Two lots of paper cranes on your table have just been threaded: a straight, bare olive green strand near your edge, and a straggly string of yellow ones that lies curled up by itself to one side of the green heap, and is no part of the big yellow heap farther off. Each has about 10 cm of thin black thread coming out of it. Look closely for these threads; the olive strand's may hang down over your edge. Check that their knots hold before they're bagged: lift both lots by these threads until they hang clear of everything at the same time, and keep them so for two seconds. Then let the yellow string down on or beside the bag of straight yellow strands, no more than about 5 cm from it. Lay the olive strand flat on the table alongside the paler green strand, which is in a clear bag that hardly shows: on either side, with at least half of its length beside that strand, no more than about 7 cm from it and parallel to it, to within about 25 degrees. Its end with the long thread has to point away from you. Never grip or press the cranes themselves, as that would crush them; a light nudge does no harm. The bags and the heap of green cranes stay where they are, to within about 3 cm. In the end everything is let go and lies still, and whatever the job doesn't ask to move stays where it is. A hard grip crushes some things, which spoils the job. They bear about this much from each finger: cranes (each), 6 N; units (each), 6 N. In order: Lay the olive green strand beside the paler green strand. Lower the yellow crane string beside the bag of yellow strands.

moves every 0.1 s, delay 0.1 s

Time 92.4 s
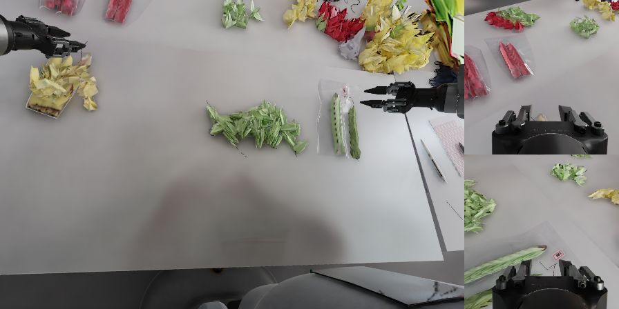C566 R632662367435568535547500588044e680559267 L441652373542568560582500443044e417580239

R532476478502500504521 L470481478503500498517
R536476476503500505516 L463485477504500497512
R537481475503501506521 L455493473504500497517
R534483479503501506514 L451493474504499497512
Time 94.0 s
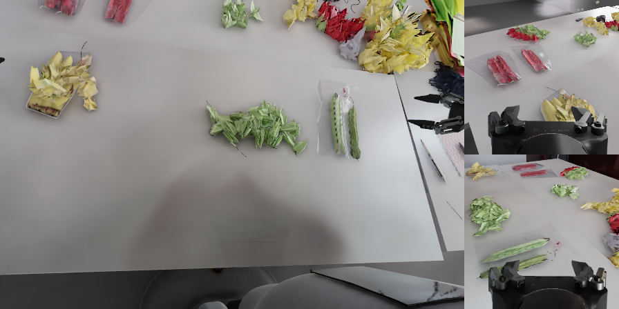C566 R653648352428557538547500588082e687558248 L409641353547557567582500443082e413574224

hold
hold
hold
hold
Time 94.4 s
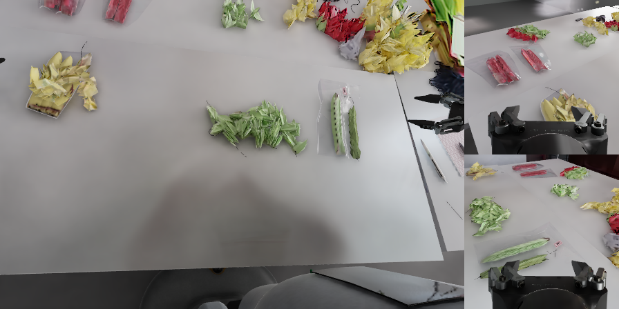C566 R653648352428557538547500588082e687558248 L409641353547557567582500443082e413574224

hold
hold
hold
hold
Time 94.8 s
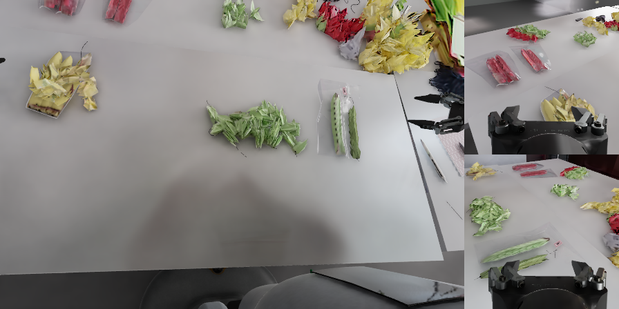C566 R653648352428557538547500588082e687558248 L409641353547557567582500443082e413574224

hold
hold
hold
hold
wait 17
done
